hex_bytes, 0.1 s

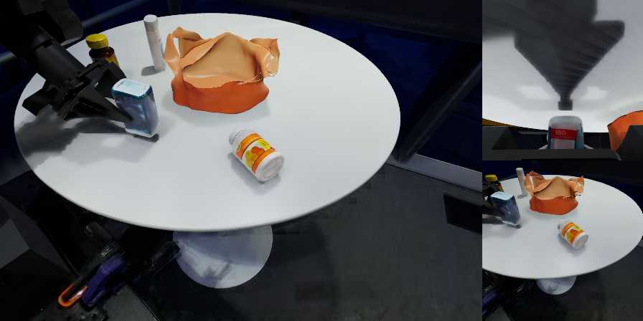R -180 251 334, 64 75 -17, 27 -1 96, 38. Camera 312, 3 75 66, 100 -3 0

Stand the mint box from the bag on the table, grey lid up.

8147FB814800800800BE2
